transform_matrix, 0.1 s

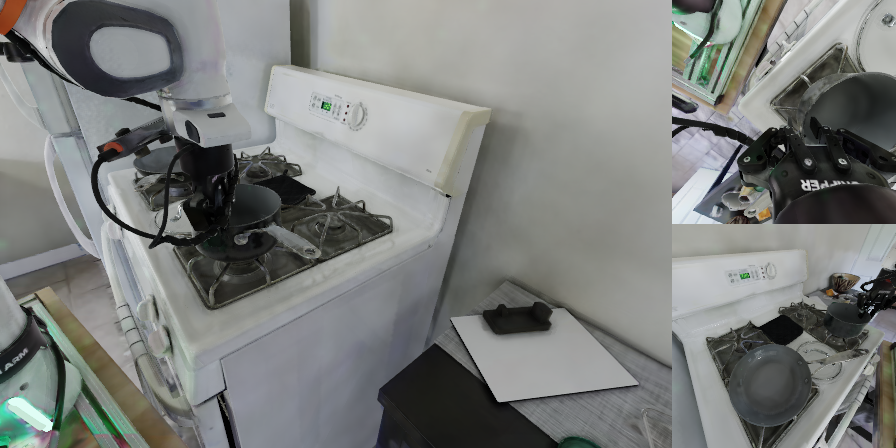R 301 -77 140, -1 -1 -100, 83 55 -1, 37. Camera 52 -494 445, 69 50 -53, 61 -79 4
matrix: -0.552 0.834 -0.007 0.301 0.834 0.552 -0.007 -0.077 -0.002 -0.010 -1.000 0.140; gripper: 0.037

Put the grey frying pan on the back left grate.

matrix: -0.553 0.833 -0.004 0.302 0.833 0.553 -0.003 -0.076 0.000 -0.005 -1.000 0.149
